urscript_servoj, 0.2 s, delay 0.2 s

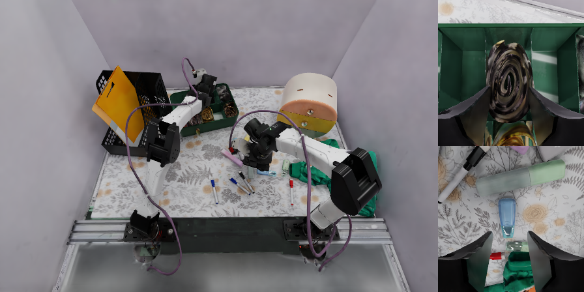R joints 37 93 68 -54 -5 -40, 246 -133 78, 10 16 -98, 97 -22 7, 44. L joints -24 141 124 -25 -31 -25, 604 123 85, 79 21 -57, 26 -97 0, 47. Camera -129 24 849, 52 2 -86, 0 -100 -2
servoj([0.6489, 1.6266, 1.1818, -0.9452, -0.0787, -0.6947]) # right
rq_move(130) # right
servoj([-0.4160, 2.4690, 2.1630, -0.4296, -0.5346, -0.4286]) # left
rq_move(121) # left

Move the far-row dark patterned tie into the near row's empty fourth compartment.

rq_move(131) # right
servoj([-0.4155, 2.4797, 2.1542, -0.4197, -0.5347, -0.4241]) # left
rq_move(126) # left
